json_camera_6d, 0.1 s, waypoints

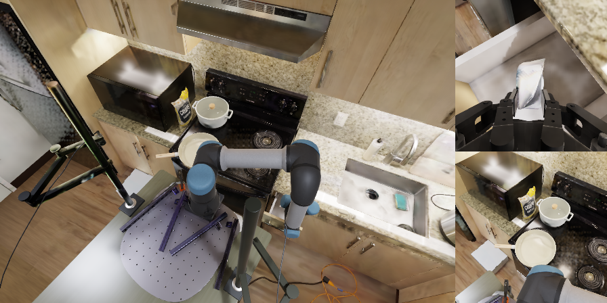R 390 372 1585, -21 26 94, 87 -39 30, 30. Camera 1446, 0 -61 -79
{"arm": {"position": [0.390, 0.372, 1.585], "rotation": [-0.442, -0.885, 0.147, 0.873, -0.386, 0.300], "gripper": 0.030}}

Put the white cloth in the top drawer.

{"arm": {"position": [0.389, 0.381, 1.599], "rotation": [-0.441, -0.885, 0.152, 0.874, -0.385, 0.296], "gripper": 0.000}}
